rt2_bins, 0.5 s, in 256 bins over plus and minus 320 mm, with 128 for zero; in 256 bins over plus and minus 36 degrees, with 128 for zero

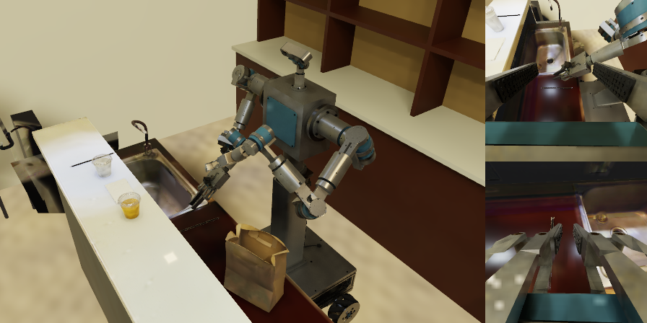R 488 -98 93, 71 -12 -69, -13 -99 4, 21. L 430 28 356, -5 -74 -67, -100 8 0, 92. Base. Camera 1169 1315 1393, -46 -68 -56, -83 56 0

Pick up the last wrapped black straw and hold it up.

0 111 147 122 133 121 134 195 128 128 128 128 128 128 3 128 128 128
